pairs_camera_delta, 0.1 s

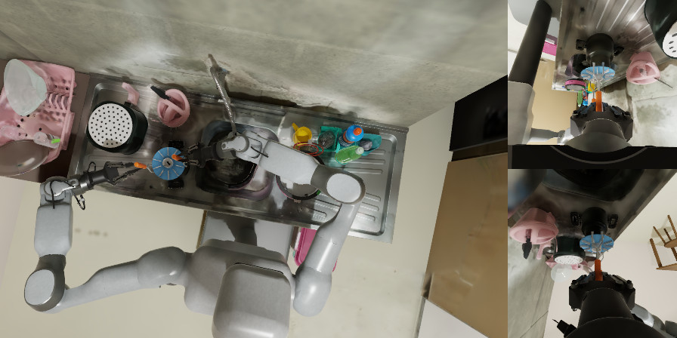R -286 -41 1220, -88 11 46, 7 99 -9, 18. L -436 -10 1221, 87 -27 41, -33 -94 9, 18. Camera 1490, 0 -9 -100

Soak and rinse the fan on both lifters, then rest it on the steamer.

R: position x=+17 y=-4 z=+2 rotation rx=-0.3 ry=+0.1 rz=+0.4 grip=-18 | L: position x=-14 y=+5 z=+3 rotation rx=-0.3 ry=-0.3 rz=-0.2 grip=-14
